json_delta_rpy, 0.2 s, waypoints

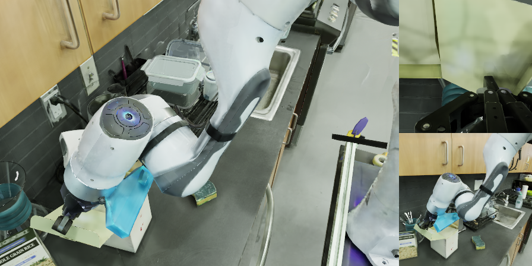R 620 285 215, 49 10 -87, -12 99 4, 0. Camera 241 528 801, 26 -67 -69, -93 -36 0

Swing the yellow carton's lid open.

{"arm": {"position": {"x": -13.8, "y": 2.5, "z": -5.2}, "rotation": {"roll": -0.5, "pitch": -0.3, "yaw": -1.4}}}
